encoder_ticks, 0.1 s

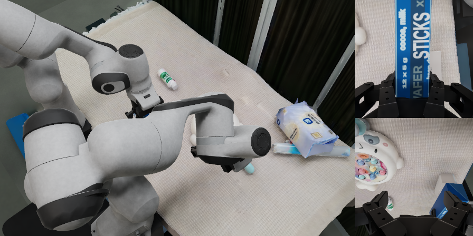R joints 5 -32 -27 -162 22 120 15, 308 -247 218, 0 57 -82, -100 0 0, 85. L joints -17 -29 -39 -165 -39 141 28, 217 -36 163, -1 -14 -99, -100 10 0, 42. Camera -90 -624 1197, 33 43 -84, 80 -61 0
2101,1679,1744,201,2300,3410,2215,85,1851,1717,1610,175,1606,3653,2369,42

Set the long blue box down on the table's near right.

2101,1679,1744,201,2300,3410,2215,85,1908,1802,1567,245,1662,3679,2312,42
